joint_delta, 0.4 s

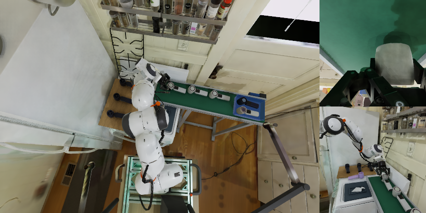R joints 20 43 -13 -86 -34 106 124, 649 -50 108, -16 -69 -70, 98 -19 -4, 56. Camera 132 -7 1152, 31 3 -95, 6 -100 -1

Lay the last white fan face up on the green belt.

R517546490543475492521460
